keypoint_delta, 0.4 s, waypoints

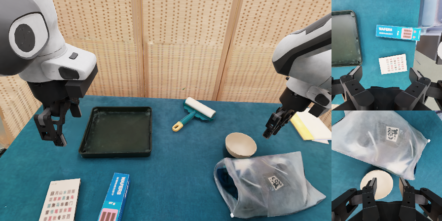R 357 477 466, -22 97 -9, -78 -23 -58, 42. L -214 351 341, -1 100 2, -5 2 -100, 85. Camera 670, 2 65 76, 100 -3 0

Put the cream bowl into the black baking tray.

R538593577485501482459484531
